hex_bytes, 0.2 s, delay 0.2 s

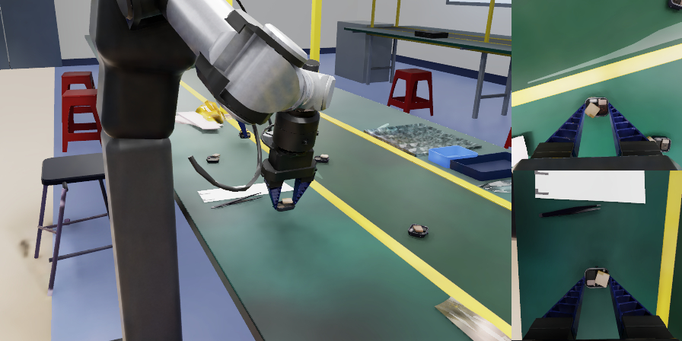R 65 454 1034, -13 95 30, 92 0 40, 44. L -34 456 1615, 34 94 3, 11 0 -99, 44. Camera 501, 0 34 94, 100 0 0

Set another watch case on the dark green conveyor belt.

80C9757FF7C37FF8CAAD68D1808836800800800A47
